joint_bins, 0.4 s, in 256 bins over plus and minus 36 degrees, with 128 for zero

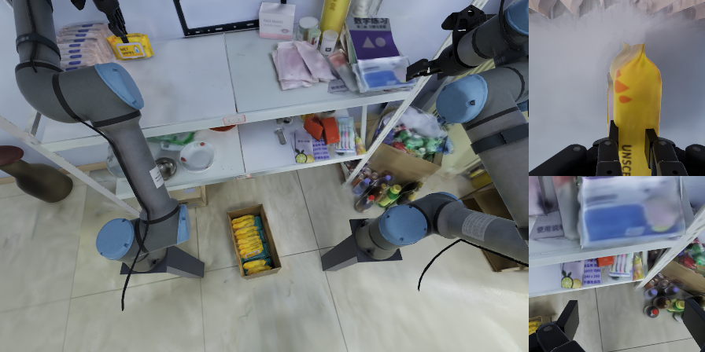R joints -72 -54 -111 -76 81 15, 378 -493 1180, 49 -1 -87, -1 -100 1, 87. L joints -75 -129 -37 -105 90 -84, 755 497 1085, 0 0 -100, 99 14 0, 22. Camera -180 -3 1691, 45 -2 -89, -5 -100 0

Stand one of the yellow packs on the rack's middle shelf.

128 128 128 128 128 128 254 128 130 117 136 128 128 0
